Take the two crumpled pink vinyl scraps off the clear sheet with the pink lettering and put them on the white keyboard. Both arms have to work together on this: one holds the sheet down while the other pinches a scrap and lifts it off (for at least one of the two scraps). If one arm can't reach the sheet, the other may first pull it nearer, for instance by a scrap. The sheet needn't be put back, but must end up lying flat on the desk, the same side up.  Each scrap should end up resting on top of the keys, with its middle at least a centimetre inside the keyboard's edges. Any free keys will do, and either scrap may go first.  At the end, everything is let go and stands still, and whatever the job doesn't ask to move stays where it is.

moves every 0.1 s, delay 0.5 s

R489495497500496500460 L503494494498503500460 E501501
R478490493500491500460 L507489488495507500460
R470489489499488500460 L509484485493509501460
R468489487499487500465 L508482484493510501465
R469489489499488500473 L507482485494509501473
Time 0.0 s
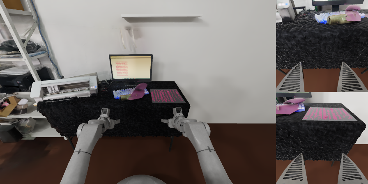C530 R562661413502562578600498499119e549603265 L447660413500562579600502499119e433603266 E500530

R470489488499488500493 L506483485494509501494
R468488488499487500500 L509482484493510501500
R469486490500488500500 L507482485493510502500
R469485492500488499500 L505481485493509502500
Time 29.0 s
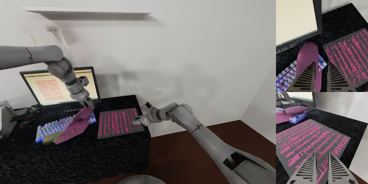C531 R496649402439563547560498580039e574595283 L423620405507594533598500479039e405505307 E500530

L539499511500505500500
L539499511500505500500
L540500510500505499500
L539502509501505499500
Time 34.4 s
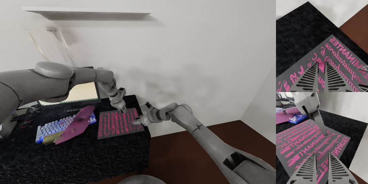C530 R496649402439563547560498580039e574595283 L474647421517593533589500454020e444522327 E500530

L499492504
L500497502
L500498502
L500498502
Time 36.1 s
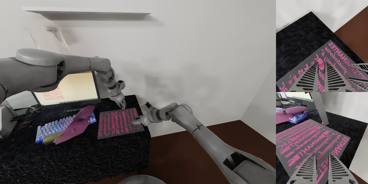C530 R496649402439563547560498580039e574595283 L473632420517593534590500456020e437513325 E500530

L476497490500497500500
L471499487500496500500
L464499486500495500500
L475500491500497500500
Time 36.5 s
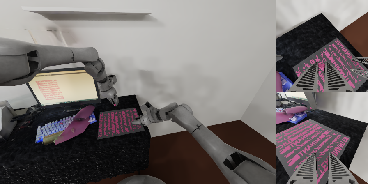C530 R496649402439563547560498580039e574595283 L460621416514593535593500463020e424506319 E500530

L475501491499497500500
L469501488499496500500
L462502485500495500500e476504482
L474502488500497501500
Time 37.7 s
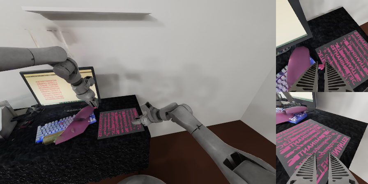C530 R496649402439563547560498580039e574595283 L427619404509593536597499477020e402505304 E500530

L475502488499497500500
L470502485499497500500
L463503482499495500500
L477503487499497500500
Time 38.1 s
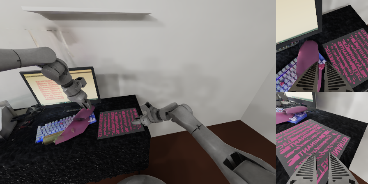C530 R496649402439563547560498580039e574595283 L417619400507593537598499482020e397506299 E500530

L476502488499497500500
L470502486499496500500
L462503483499495501500
L475503487499497500500
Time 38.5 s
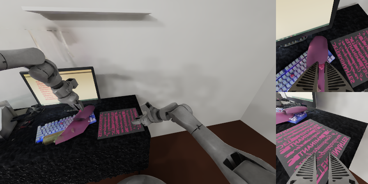C530 R496649402439563547560498580039e574595283 L405619396505593537599500487020e393506293 E500530

L476503487499497500500
L470503485499496500500
L463504482498495500500
L475504487499496500500
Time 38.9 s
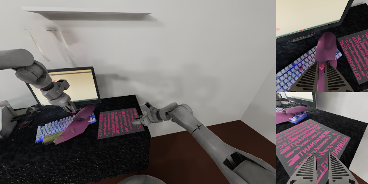C530 R496649402439563547560498580039e574595283 L395619392503593537600500492020e390506289 E500530

L477508488499496500500
L473513487499496500500e498501496
L466516486499495500500
L478505495501497500500
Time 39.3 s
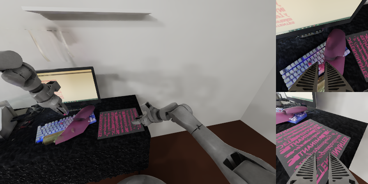C530 R496649402439563547560498580039e574595283 L384619387502593537600500496020e388507285 E500530

L486515496501498500500
L489525495500498500500
L489528493
L492522495499498501500
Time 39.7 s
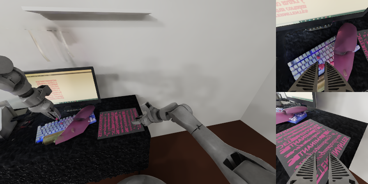C530 R496649402439563547560498580039e574595283 L372624381500594535600499503020e386508282 E500530

L496513497
L497512498
L497513498
L498513497
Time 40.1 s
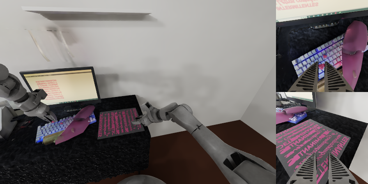C530 R496649402439563547560498580039e574595283 L367631380499593536600499506020e386510282 E500530

L499511498
L499509498
L499508499
L500507499
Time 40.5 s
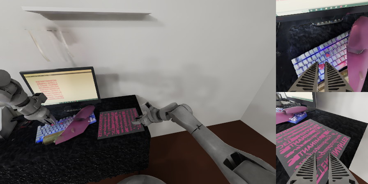C530 R496649402439563547560498580039e574595283 L365635380497593536600500507020e386512284 E500530

L500508499
L501508498
L501507498e503497505
L501504499500499499514e503496505
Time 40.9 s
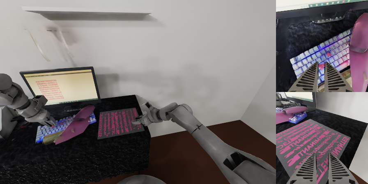C530 R496649402439563547560498580039e574595283 L365638380497593536600500507020e387513285 E500530

L500500500500500500512 B500500500
L500500500500500500507
hold
hold
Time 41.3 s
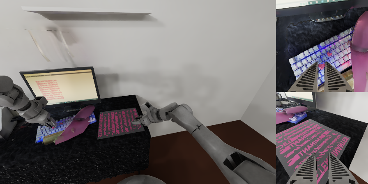C530 R496649402439563547560498580039e574595283 L365641379497594535600500507020e387514285 E500530

hold
R502488499 L500489497
R503475498 L500477494
R508460495 L500465490
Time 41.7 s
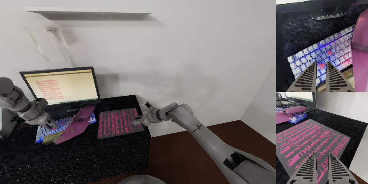C530 R496649402439563547560498580039e574595283 L365641378498594535600500507031e387513284 E500530

R514450492 L500459488
R514457492 L501465490
R511468493 L501473492
R505482497 L500487495
R501490500 L499496497
R498494501 L500501498
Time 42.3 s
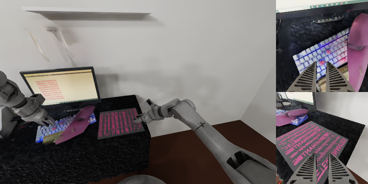C530 R500638399440564547561499579039e577594284 L365629375497594535600500507031e385510279 E500530

R498493501 L501501498
R498493501 L501501498
R498493501 L501501498
R499495502
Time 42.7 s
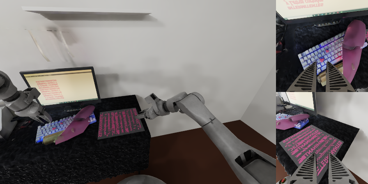C530 R503632397440565547561498579039e580593284 L365623374498593535600500507031e384508274 E500530

R499497501
R500498500
hold
hold
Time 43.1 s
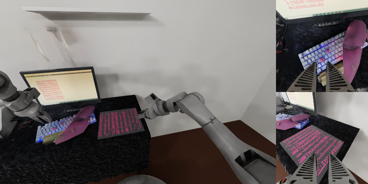C530 R502631397440564547561498580039e580593284 L365623374497594535600500507031e383508274 E500530

hold
hold
hold
hold
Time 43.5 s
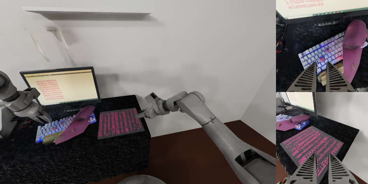C530 R502630397439564547561498580039e580593285 L365623373497594535600500507031e383508274 E500530

hold
hold
hold
hold
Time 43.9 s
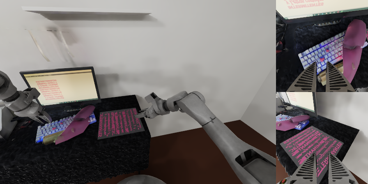C530 R502630397439564547561498580039e580593285 L365623373497594535600500507031e383508274 E500530

hold
hold
hold
hold
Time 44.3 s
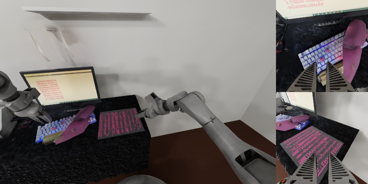C530 R502630397439564547561498580039e580593285 L365623373498594535600500507031e383508274 E500530

done
